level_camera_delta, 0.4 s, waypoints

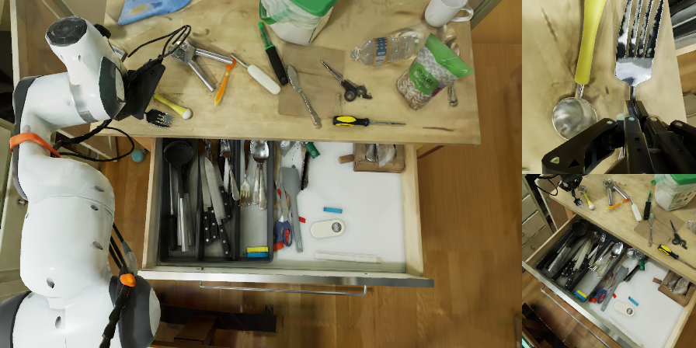R -336 883 352, -1 100 -1, -37 -1 -93, 7. Camera 1127, 0 98 19, 100 0 0

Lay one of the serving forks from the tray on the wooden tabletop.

R502498501501501499493
